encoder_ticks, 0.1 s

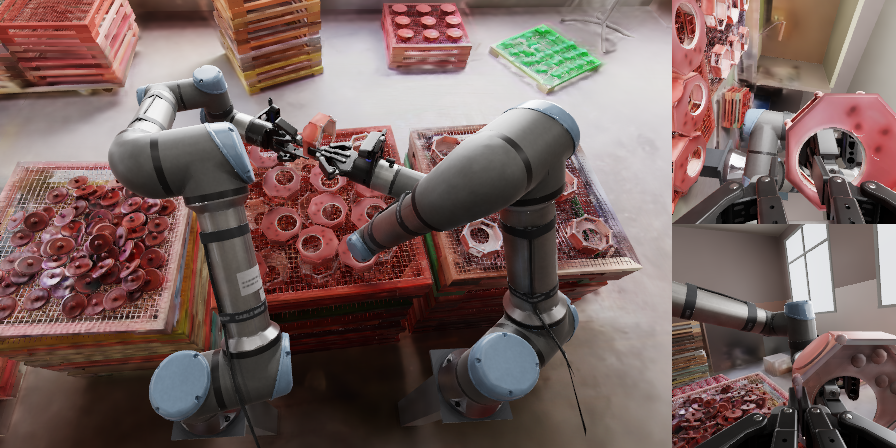R joints -54 -122 -125 67 116 7, 516 45 280, 48 88 1, 87 -48 -13, 5. L joints -79 -138 -62 -160 39 82, 571 64 224, -47 -88 0, 11 -6 99, 34. Camera -123 26 954, 53 -3 -85, -6 -100 0
1434,660,631,2808,3363,2127,5,1148,476,1343,232,2492,2982,34

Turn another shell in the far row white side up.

1428,718,641,2657,3362,2156,0,1228,452,1380,211,2510,2986,34
